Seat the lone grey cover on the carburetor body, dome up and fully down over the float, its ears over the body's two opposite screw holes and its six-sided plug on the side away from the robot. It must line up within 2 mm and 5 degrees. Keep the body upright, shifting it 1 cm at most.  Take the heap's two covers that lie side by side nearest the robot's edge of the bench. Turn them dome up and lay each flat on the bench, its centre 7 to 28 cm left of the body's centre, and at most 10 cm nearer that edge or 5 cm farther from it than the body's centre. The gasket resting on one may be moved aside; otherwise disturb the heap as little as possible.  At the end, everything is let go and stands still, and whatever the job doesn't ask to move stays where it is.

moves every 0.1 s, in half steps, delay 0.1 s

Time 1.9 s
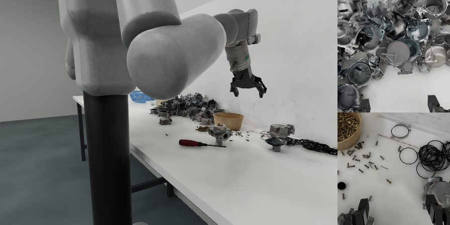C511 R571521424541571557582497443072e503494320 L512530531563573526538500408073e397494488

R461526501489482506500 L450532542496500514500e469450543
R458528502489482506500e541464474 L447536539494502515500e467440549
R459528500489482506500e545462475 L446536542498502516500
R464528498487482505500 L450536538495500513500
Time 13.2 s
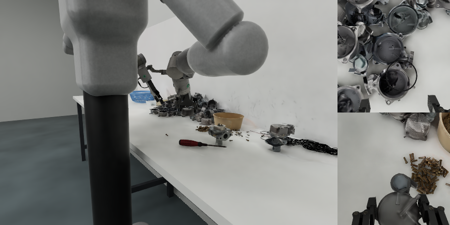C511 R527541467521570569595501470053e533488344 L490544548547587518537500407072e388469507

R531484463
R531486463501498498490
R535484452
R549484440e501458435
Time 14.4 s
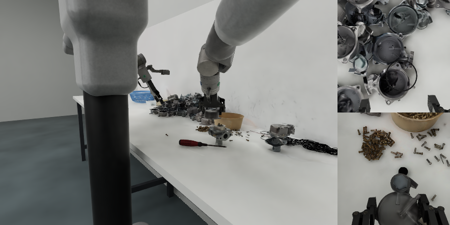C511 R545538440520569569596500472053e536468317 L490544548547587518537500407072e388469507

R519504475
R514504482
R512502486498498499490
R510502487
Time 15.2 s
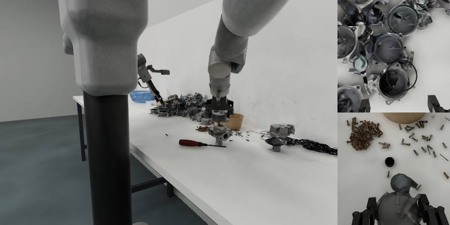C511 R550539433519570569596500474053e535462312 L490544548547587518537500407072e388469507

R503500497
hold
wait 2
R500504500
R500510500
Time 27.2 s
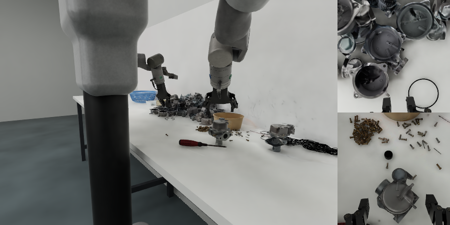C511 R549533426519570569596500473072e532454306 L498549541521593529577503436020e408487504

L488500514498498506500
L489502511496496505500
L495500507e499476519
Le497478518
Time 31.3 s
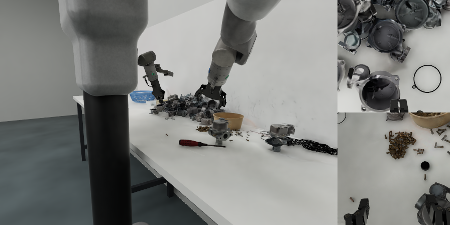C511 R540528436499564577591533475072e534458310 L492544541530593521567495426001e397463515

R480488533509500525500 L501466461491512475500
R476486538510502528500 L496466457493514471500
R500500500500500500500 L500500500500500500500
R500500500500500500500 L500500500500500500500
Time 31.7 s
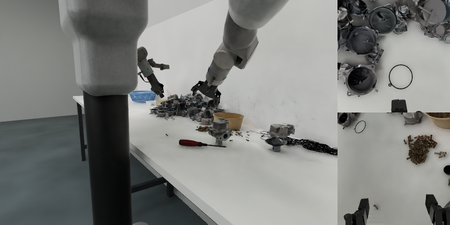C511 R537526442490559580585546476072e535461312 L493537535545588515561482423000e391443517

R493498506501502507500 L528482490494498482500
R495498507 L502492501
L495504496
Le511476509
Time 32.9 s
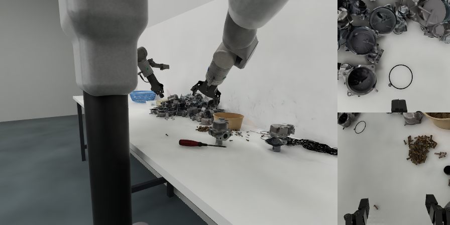C511 R536526442490559580585548476072e535461312 L494536535549586514560479423000e391444517

hold
hold
L504526512505498515514
L505550526508494527509
L526550526505492524513
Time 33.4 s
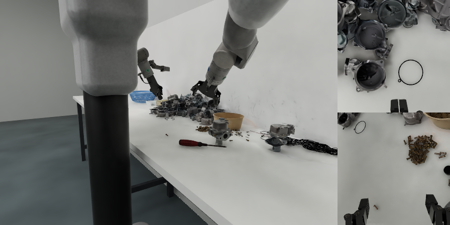C511 R536526442490559580585548476072e535461312 L492541536540590517562487423005e392454515

L523548533509494525506
L517550527508496523509
L513546516507498516505
L507532509502498510500
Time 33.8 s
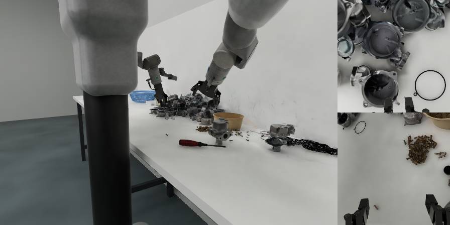C511 R536526442490559580585548476072e535461312 L495551542523594523566502425017e404475512

L503528503
L501528503
L497528501e503498503
L497520501e502494505
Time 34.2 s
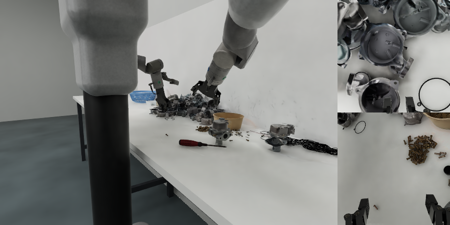C511 R536526442490559580585548476072e535461312 L496557542521595524566504425018e408478511

L496514505
L498514504
L497516501
L498518499
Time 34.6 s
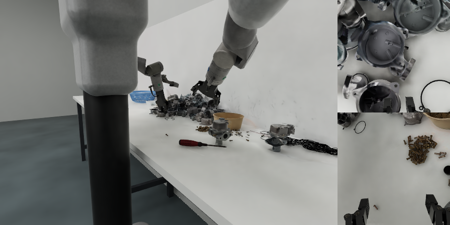C511 R536526442490559580585548476072e535461312 L496560543520595524566505425018e408478512

L498518499
L498512499502500501481
L497506501502500501481
L496504498499500502491
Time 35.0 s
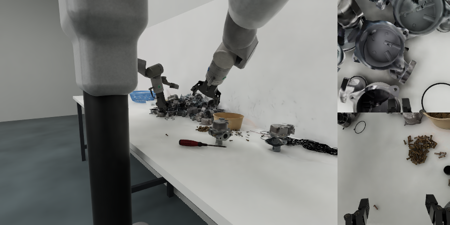C511 R536526442490559580585548476072e535461312 L496562543521595525567505426007e409479511

L498502499499500502495
L498502499500500500495
L498502499500500500495
hold
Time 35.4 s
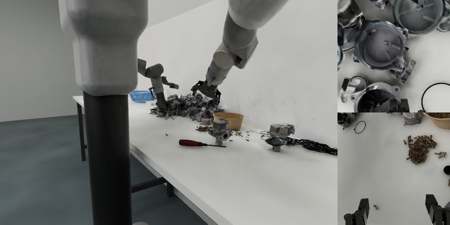C511 R536526442490559580585548476072e535462312 L496562543521595525566505425005e408479511

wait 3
R488494514505500513500 L486496492
R476488531511500526500 L476490486
R475488533511500526500 L478462486499500497495
R480490528508500523500 L484436491499502493495
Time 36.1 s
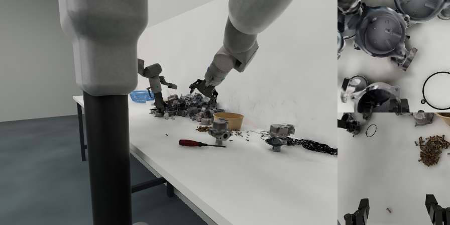C511 R533524446483553583578558478072e536464314 L492561540520595523566505425005e405476512

R481490525507500520500 L488428497501502492495
R480488528508500523500 L490430487497504486495
R476486531509500525500 L497430477495508481495
R484490524508500518500 L495450485498506488495
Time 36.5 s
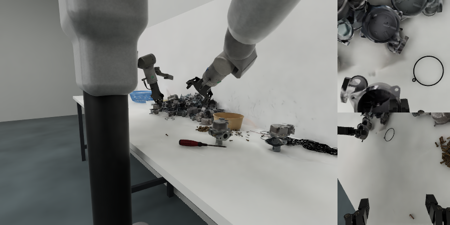C511 R529522451475545586567572482072e536468318 L490547537528594520565497424005e397464514

R481490525508502518500 L499462476494508482495
R475488533511502526500 L508460460488510471495
R469484537513500531500 L501460455491514470495
R474486537511500531500 L498466452491516470495
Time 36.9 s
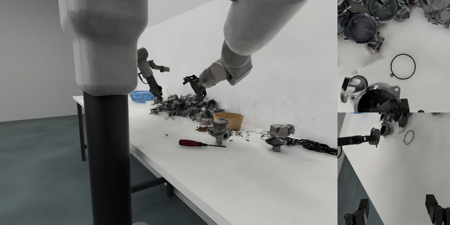C511 R525519457469534589553583486072e535473322 L492538531546588512559480422005e392443517

R474486537511500531500 L490472450489516474495
R471486538511500531500 L492470451487514473495
R471486538511502531500e480542528 L502462453489512469495
R471484538511502531500e477542529 L505462452488512467495
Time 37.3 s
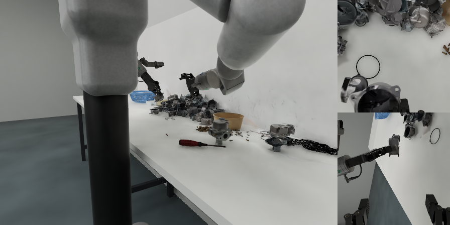C511 R519516465464519591533594493072e534480328 L493531520566576499543461419005e398419518

R472484536511500531500 L505464450488514467495
R472486536511500531500 L505464452488512467495
R472486536511502531500 L506462453488512467495
R468486536511500531500 L507462451488512467495
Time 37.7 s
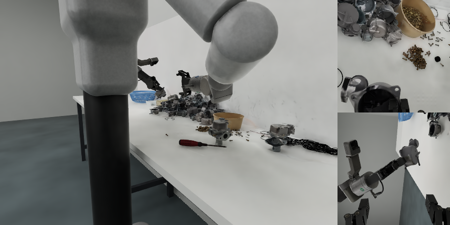C511 R514513472463503593512599501072e530487334 L494523510581556485524445420005e397417517

R468486536511500531500 L508462454488512467495
R469488537511500531500 L506462453488512467495
R476492527508500523500 L508462454486512466495
R482496517505500515500 L508462454486514466495
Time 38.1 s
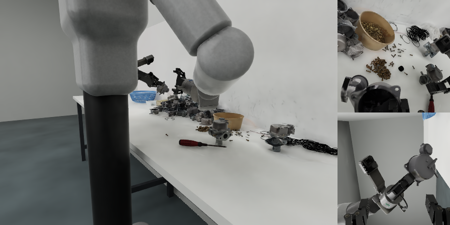C511 R509509480464488593491599509072e526493341 L495515499590533473502434425005e395422518

R491498507502500505500 L507464457489512469495
R493500501 L506470466491508475495
R496500498 L506476470492506477495
R496500498 L504486484496504488495
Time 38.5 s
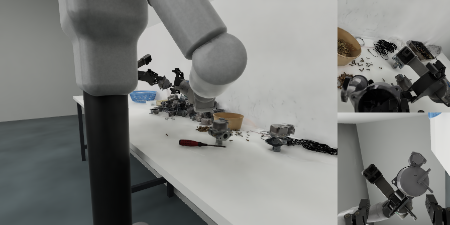C511 R508509481465485593486599511072e524495343 L497509491592512464482429431005e393431518

R496500498 L504488486498504490495
R496500500 L502484484496506488495
L504484484496504488495
L505486489498502490495
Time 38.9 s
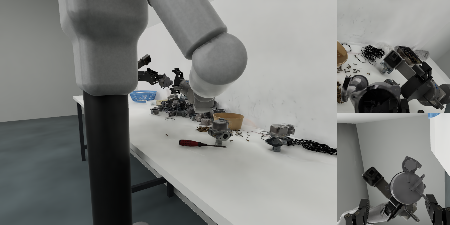C511 R508509481465485592487599510072e524495343 L497506487592504461475429435005e392435518

L503486488498504490495
L503486488498504488495
L504486491498504488495
L505488493499502491495
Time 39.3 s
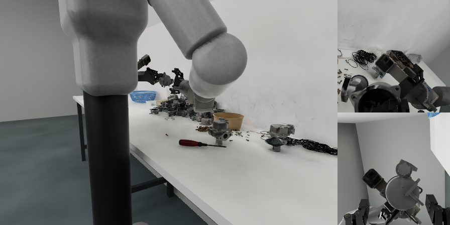C511 R507509481465485592487599510072e524495343 L497505485591497459469429437005e392439518

L503492497
L503494499
L503494499
L503494499
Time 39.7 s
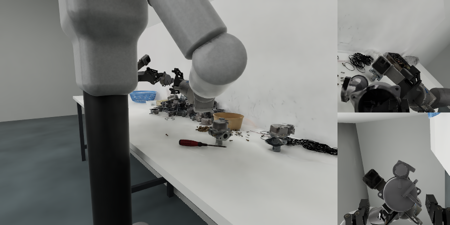C511 R507509481465485592487599510072e524495343 L497504484591495459467429437005e392440518

L503494499
L503496499
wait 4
R498500516504500500500
R496500531507500499500
R499502530
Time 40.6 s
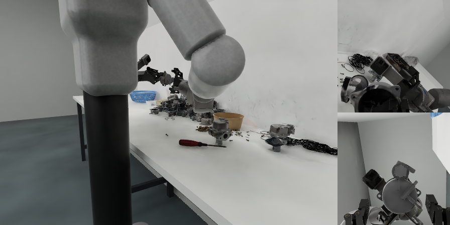C511 R507509483465483592487598513072e524496345 L497504484591495458467430437005e391440518

R495502522
R492502518501502498500
R489502515
R494502508
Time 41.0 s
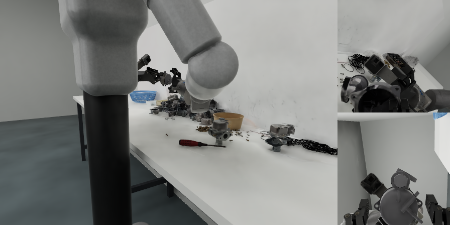C511 R505508488465482592488598515072e523497350 L497503484591495458467430437005e391440518

R495502507
R492502508
R490502509
R490500509
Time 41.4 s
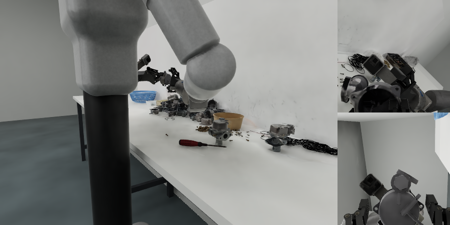C511 R504508489465482592488598515072e522498351 L497503484591495458467430437005e391440518

R493502506
R497502501500500500464
R500504500500500500464
R500504500499500502476
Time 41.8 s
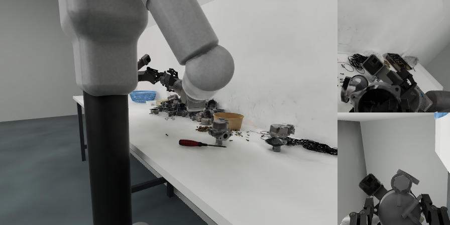C511 R503508490465482592488598515057e522498352 L497503484591494458467430437005e391440518

R500502500499500502484
R500500500500500500484
R500500500500500500484
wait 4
L500500500499500502515
L500500500499500502515
L499500502500500500512
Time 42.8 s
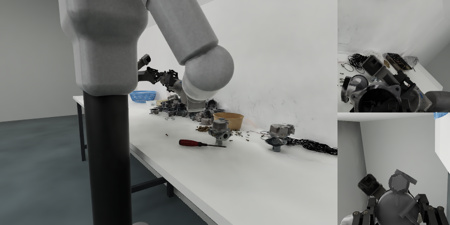C511 R502508490465482592488598515053e522498352 L497503484591495458467430437011e392440518

hold
hold
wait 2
L478494517
L458490534
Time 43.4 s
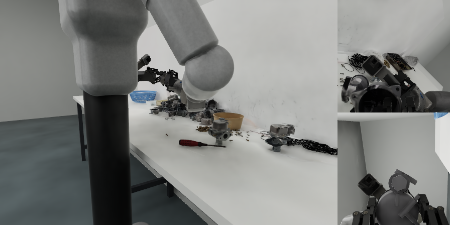C511 R502508490465482592488598515053e522498352 L497503485591494458466430437018e392439518

R503508497497498492490 L458506545505498509500
R504514495493496484490 L466516545508498516500
R507518494490494476490 L478522547511496522500
R505520493490492472490 L486528548513494525500
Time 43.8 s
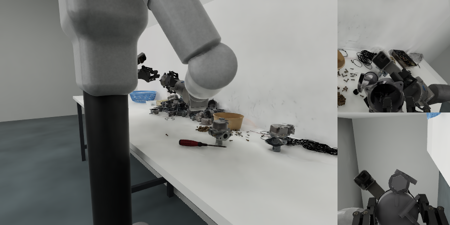C511 R503511490462488592495599511053e524497351 L490503494591502460472430434018e394430518

R508520492490492472490 L488530549515494528500
R507520494490492472490 L491530548515494528500
R507520494490492472490 L494528547515494526500
R507520494490492472490 L494524547513494525500
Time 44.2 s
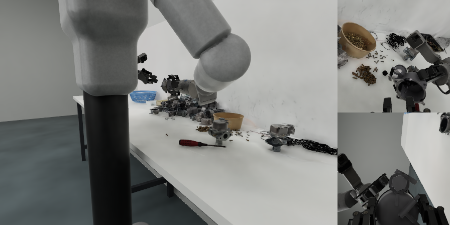C511 R504516489456504590515599503053e529493351 L488510504591524466490433426018e396420518

R508520492490492472490 L494524547513494525500
R508520492490492472490 L495524548515494526500
R507520494490492472490 L494524547515494526500
R505520493490492472490 L494526547515496526500
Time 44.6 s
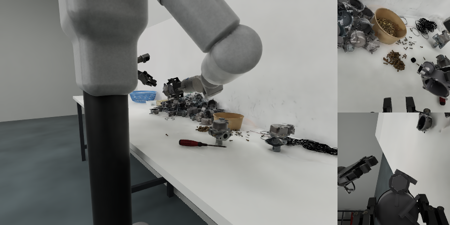C511 R505521487454520586534594496053e533490351 L486516515586544474506441420018e398413517

R505520493490492472490e510492502 L494526547513496525500e492492492
R508520492490492472490e509492504 L493526549513494525500e488498493
R510516496492494473490 L496522552516492524500
R509516495492492473490 L496524550516494524500
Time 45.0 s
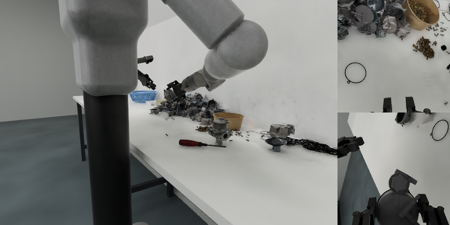C511 R507526485455536582553584492053e536488352 L484522525576562483521451415018e398411515

R505520493489492474490 L495524550516496524500
R507520494490492472490 L493526549515494526500e488518502
R505520493492492473490 L493526549513494525500e483528504
R504520495490492472490 L501520550514494523500
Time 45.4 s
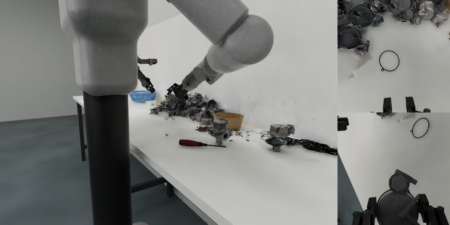C511 R509531484460551576569571489053e539485354 L482529535563577494533466412018e398412516

R504520495490492472490 L499522554516494524500
R503516497492492473490 L497524549514494523500
R505520493489492474490 L495526548513494525500
R504520495489492474490 L496526550513494525500e483582510
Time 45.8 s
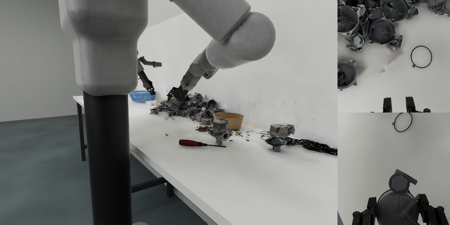C511 R510536482468564569583555488053e541483357 L480534546547588505542483411018e396421517

R503516497491492475490 L498526547512494522500e472614504
R502514496492492477490 L501524544511494520500
R502512496494494482490 L503534540511494515500
R501510498495496485490e494506508 L512540533509490510500
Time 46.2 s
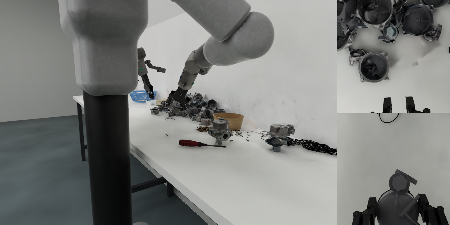C511 R511540481476574563591539489053e542482361 L477540555529594516546501411018e392444517

R503514497494494482490e495506513 L511542520504496506500
R502514496492494482490 L511546505e517526501
R507526494489492474490 L501528503e508500506
R507534494488490467490 L497510501
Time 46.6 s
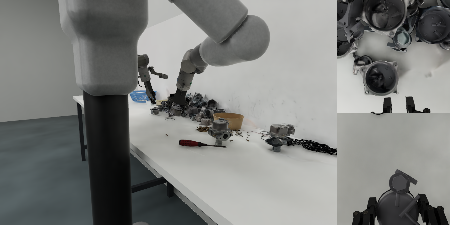C511 R513544480485580558596525491053e541483364 L479549559525595519548504413018e395460515

R505546493488490467490
R505550493488492471490
R504534495492494482490
R501528498497498492490 Le501484507
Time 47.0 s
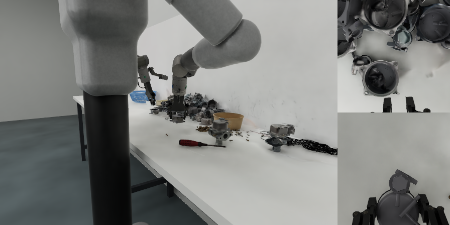C511 R514553479500586551600503495053e539483370 L479549559525595519548505413018e395459516

R502530501 Le503482508
R498530499 L497498503
R499524497
R499520497
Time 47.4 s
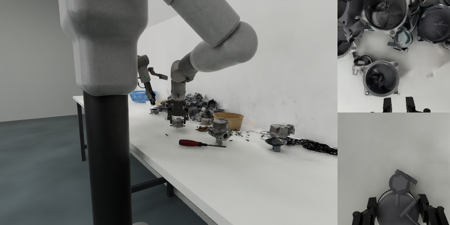C511 R514558479502587550600501496053e538484371 L479549559525595519548505413018e395458517

R498518499
R500512500
R500510500
R500512500
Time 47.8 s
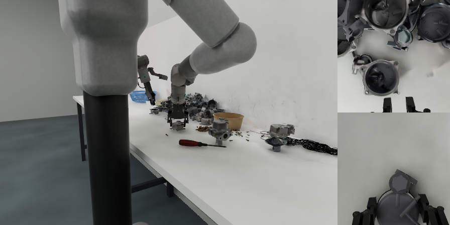C511 R514561479502587550600501496053e538485371 L478550559525595519548505413018e395457517

R498516499 Le504488506
R498510499 Le502488505
R499506497
R500506496
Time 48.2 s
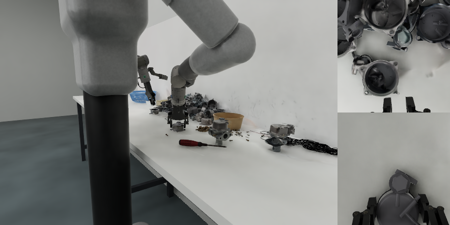C511 R514562479502586550600501496053e538485372 L479549559525595519548505413018e396456517

R498506495
R498506495
R498506495
R499506497
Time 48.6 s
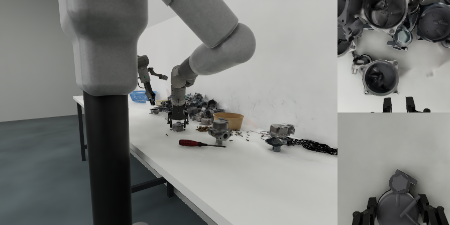C511 R514562479502586550600501496053e538485372 L478550559525595519548505413018e396456517

R499506497
R500506496498498499514
R498506495498498499513
R500504496500500500510
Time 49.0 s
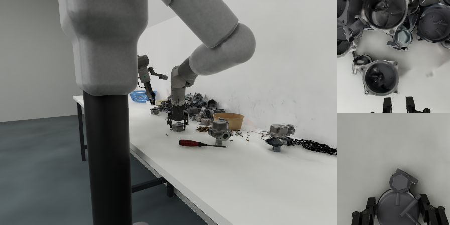C511 R514563479501587550600501496059e538485372 L478549559525595519548505413018e396456517

hold
hold
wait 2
R500472500
R500444500
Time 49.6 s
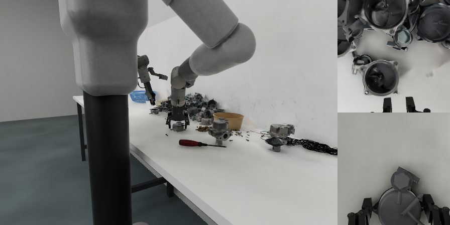C511 R514563478501587549600501496064e538485371 L478549559525595519548505413018e396456517

R501424509503500499508
R502424510503500499508
R501452509502500501505
R503480508
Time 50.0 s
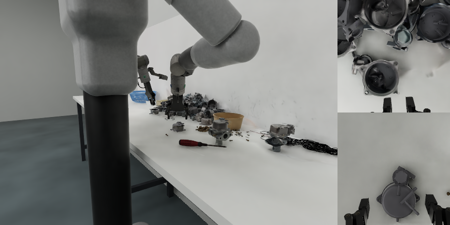C511 R514551478501587549600500496071e539483370 L478549559525595519548505413018e396456517

R502494505
R500494504
R500494504
R500494504
R500496504
R499496502
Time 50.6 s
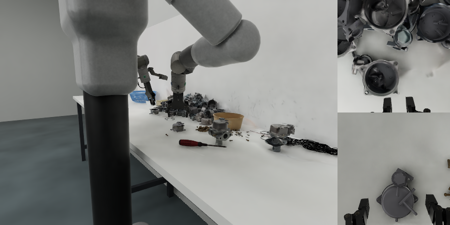C511 R514550478501587549600501496072e540483370 L478549559525595519548505413018e396456517

R499498502
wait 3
L514518508
L522532514501502498500
L522530509
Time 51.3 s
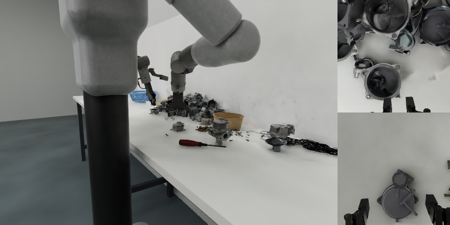C511 R514550478501587549600501496072e540483370 L480552560525595520548505412018e397458517

L513526510500502500500
L510524506
L507524503
L506518502
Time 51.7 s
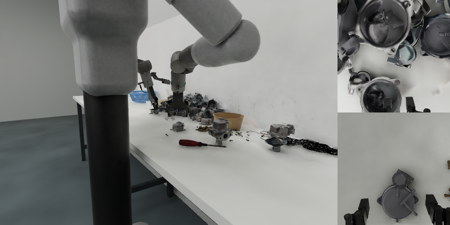C511 R514549478501587549600501496072e540483370 L483557562526595519547505412018e401464517

L502516501e505498504
L502514501e505494504
L497514501
L500514500
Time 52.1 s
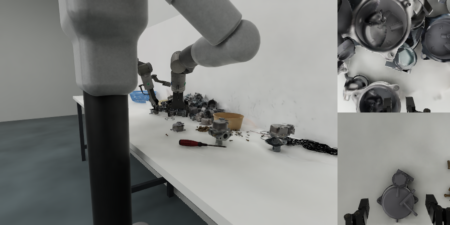C511 R514550478501587549600501496072e540483370 L483560562526595519547505412018e402465517

L500516500
L500510500501502498481
L500504500501502498481
L496502498499500502491
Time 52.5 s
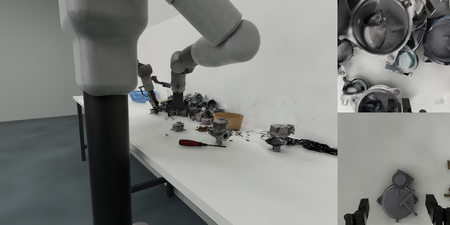C511 R514550478501587549600501496072e540483370 L484562562527594519546505412007e403465517

L497502497499500502495
L499502497500500500495
L499502497500500500495
hold
